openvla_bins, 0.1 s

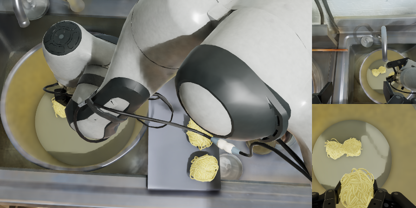R -162 -4 1086, 0 31 95, 98 -17 6, 54. L -359 -152 674, 1 -9 100, 100 6 -1, 89. Camera 950, 0 -38 -92

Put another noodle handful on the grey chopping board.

135 124 115 128 129 130 43 128 128 128 128 128 128 255
